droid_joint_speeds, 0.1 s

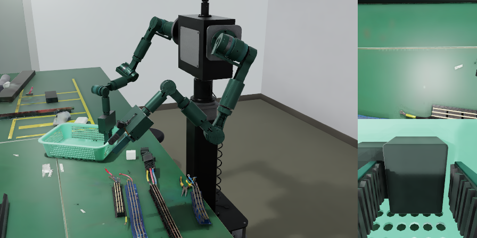R joints -66 72 64 -69 26 85 66, 450 -279 46, 0 0 -100, -56 -83 0, 41. L joints 65 79 -87 -112 2 91 -16, 557 461 343, 74 0 -67, -2 -100 -2, 80. Torso joints 55. Base. Camera 792 1724 907, -34 -88 -34, -93 36 0

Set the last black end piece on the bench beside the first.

[-0.01, 0.00, 0.00, -0.02, -0.01, 0.00, 0.00, 0.72, 0.00, 0.00, 0.00, 0.00, 0.00, 0.00, 0.00, 0.00, 0.000, 0.000, 0.000, 0.00]
